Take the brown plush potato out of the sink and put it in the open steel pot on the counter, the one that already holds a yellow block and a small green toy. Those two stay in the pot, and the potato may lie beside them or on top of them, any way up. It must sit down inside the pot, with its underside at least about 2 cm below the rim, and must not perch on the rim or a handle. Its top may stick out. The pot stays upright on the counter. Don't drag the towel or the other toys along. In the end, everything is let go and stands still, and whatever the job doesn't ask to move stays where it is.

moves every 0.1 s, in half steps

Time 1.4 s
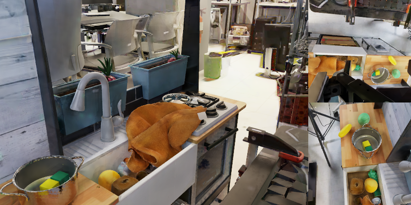C523 R543496377483597483452477415089e616400290

R491528505
R481556508501500498500
R479558508
R474572510
R469580514501502498500
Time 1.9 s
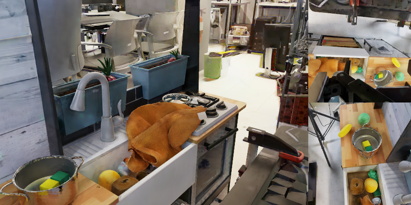C523 R541505377485598484451479415089e613400293

R463588515
R470568513
R469570514
R467574516500500500500
R463584517
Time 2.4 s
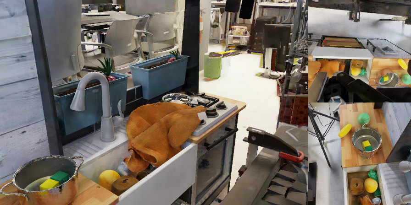C523 R536518379486598485450480416089e604399300

R471568515
R471572515502500499500
R468576520
R462584520502500499500
R470566517
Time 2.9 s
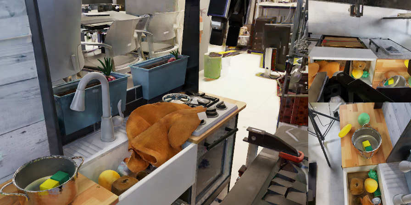C523 R532532381487598486449481416089e594400307

R466572520
R461574524501500498500
R454582528
R461564524
R458570527503498497500
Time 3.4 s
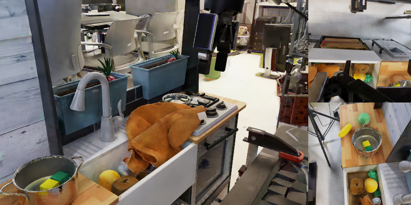C523 R527544382489598487448483416089e582404314

R455574530
R448584530
R458568527
R456572528501500498500
R453576533
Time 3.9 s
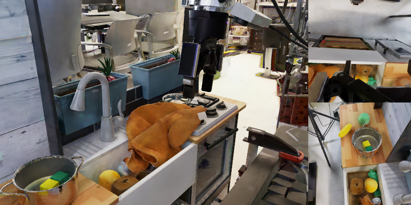C523 R522557384491599487448484416089e570410321

R446582535504500499500
R455566530
R453572531
R450574534502500499500
R442580536
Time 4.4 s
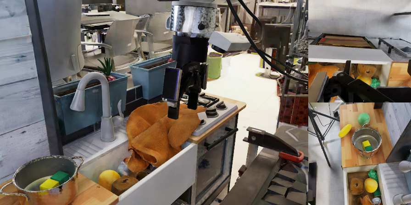C523 R515569387493599489448487416089e559418327

R452564533
R448570534502502501500
R444572538
R435578540502504501500
R447562533
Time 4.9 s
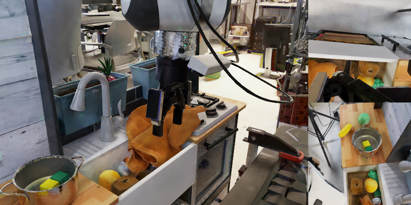C523 R507580391494599490449488415089e551428332

R441566534502506499500
R436568536502506499500
R425572541502506499500
R439558533
R436558532
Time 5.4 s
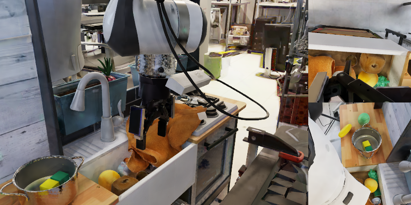C523 R498590395495600491447490416089e544439335

R438554531
R436550530
R442546528
R454536522
R460530520
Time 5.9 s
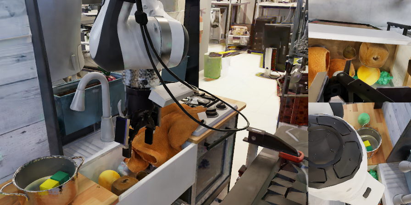C523 R490598399495600492447490416089e539449338

R464524519
R465520517
R469518516
R473516514
R475516514
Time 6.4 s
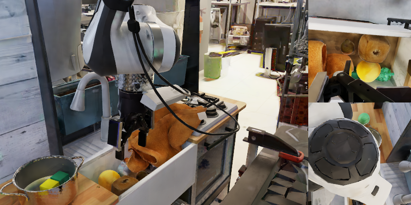C523 R486600401494599491447489416089e538453339

R475516514
R477516513
R482512510
R488510508
R490508507
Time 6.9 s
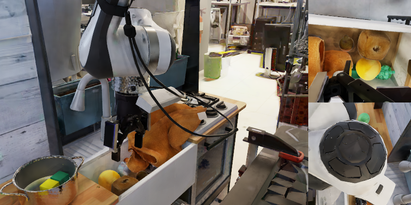C523 R483602402494599491447489416089e537456339

R492506507
R493504504
R495504506
R497502505
R499502504
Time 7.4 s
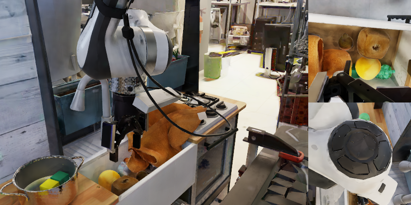C523 R482602402495599491446490416089e537457339

hold
R503500503
R505498503
R502498501
hold
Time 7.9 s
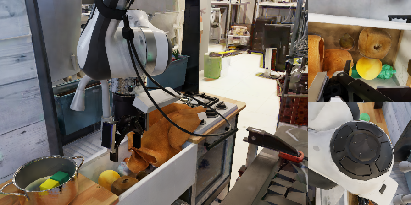C523 R482602403495599491446490417089e537458339

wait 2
R502522491500504500500
R502544485499508502500
R501570481497512503500
R494584481495514506500
R488570489498512507500
R482564495498510509500
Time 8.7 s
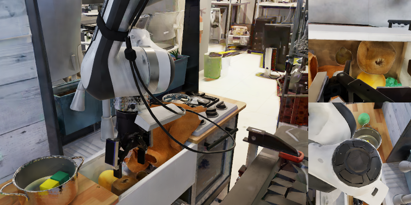C523 R485613399497599488442489419089e536464341

R479554500500506508500
R475546501501506510500
R475542501503506510500
R477538501502506508500
R479532500502504508500
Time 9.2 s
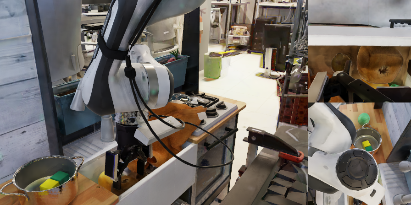C523 R484620398496599488442488420089e535471342

R479528500502504508500
R482522501502504508500
R482522501500504508500
R484522501500506508500
R484522501500506508500
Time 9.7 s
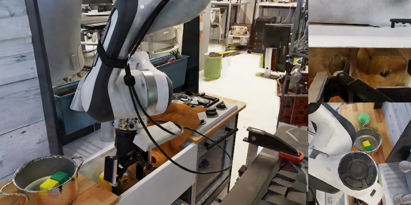C523 R484624398496599488442488420089e535474342

R485518500502506508500
R485514500502504508500
R485512500502504508500
R485508500502504506500
R485508500502504506500
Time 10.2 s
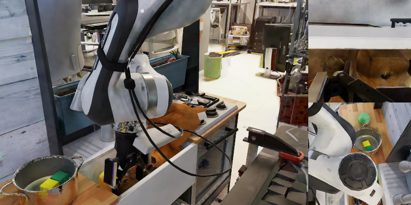C523 R483625398495599488442488420089e535475342

R485506500502504506500
R488506502502504506500
R492504500
hold
hold
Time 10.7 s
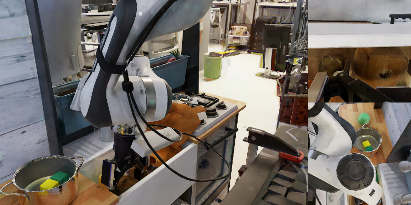C523 R482626398493599489440487421089e535476342

hold
hold
hold
hold
hold
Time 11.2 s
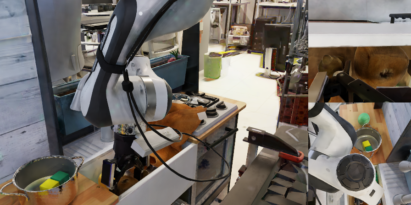C523 R481626398493599489440487421089e535476342

hold
hold
hold
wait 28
R501500498500500500460
R501500498500500500460
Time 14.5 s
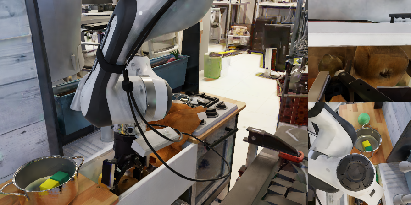C523 R481626398492599489440487421081e535476342

R501500498500500500460
R502500499500500500460
R502500499500500500460
R504500499500500500460
R504502499500500500460
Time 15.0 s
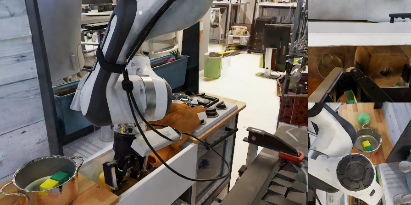C523 R481626398492599489440487421061e535476342

R502500499500500500460
hold
hold
hold
hold
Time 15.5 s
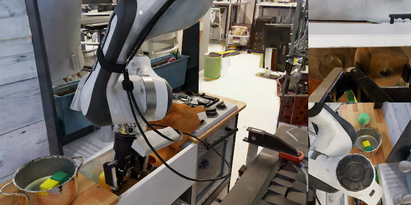C523 R482626398493599489440487421061e535476342

R500484500
R500466500
R500434500
R498408501
R500376500503500497490
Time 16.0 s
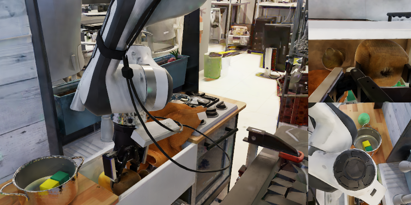C523 R481618399491599490440486421061e536469342

R503354495505500494490
R505340488505498490490
R507332481507498488490
R496334472508500485490
R483338465508502485490
